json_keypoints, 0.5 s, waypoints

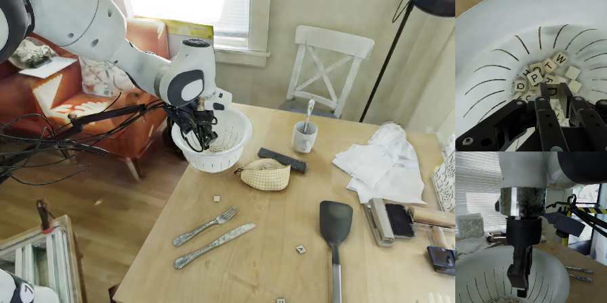R 567 245 109, -1 3 -100, -9 100 3, 17. Camera 328 -348 688, 35 63 -70, 87 -50 -2
{"arm": {"points": [567.9, 240.7, 228.5, 568.9, 226.3, 107.9, 565.5, 263.2, 109.2]}}

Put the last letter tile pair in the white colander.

{"arm": {"points": [578.8, 252.3, 194.2, 579.3, 242.5, 74.2, 577.8, 262.6, 74.2]}}
